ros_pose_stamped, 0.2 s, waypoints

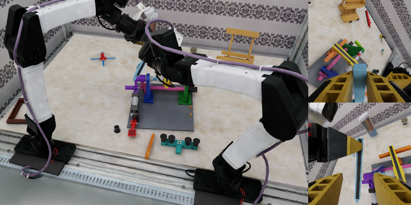R 273 -12 260, 82 44 -37, 17 -80 -57, 47. L 346 12 257, 16 -76 -63, -59 -59 56, 18. Camera -433 -181 755, 69 17 -70, 23 -97 -1
right_pose: {position: {x: 0.2728, y: -0.0118, z: 0.2602}, orientation: {x: -0.824, y: 0.072, z: -0.471, w: 0.307}}
right_gripper: {position: 0.0473}
left_pose: {position: {x: 0.3456, y: 0.0122, z: 0.2573}, orientation: {x: 0.867, y: -0.249, z: 0.202, w: 0.381}}
left_gripper: {position: 0.0178}

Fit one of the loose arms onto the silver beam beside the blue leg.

right_pose: {position: {x: 0.2728, y: -0.0118, z: 0.2602}, orientation: {x: -0.824, y: 0.073, z: -0.471, w: 0.307}}
right_gripper: {position: 0.0477}
left_pose: {position: {x: 0.3502, y: 0.0006, z: 0.2793}, orientation: {x: 0.844, y: -0.274, z: 0.229, w: 0.400}}
left_gripper: {position: 0.0000}
